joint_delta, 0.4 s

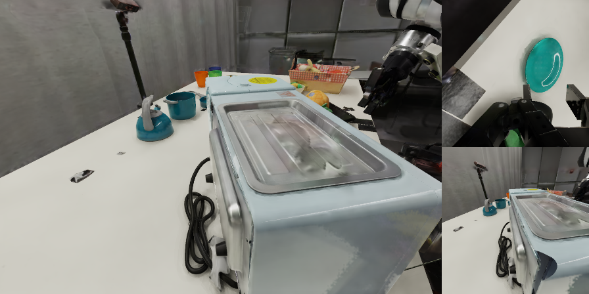R joints -8 31 -51 -137 70 112 -74, 299 -285 90, 39 48 -79, 49 61 62, 44. Camera 408 450 336, 40 -76 -51, -90 -44 -4

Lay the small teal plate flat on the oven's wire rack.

R490530535503542511482489
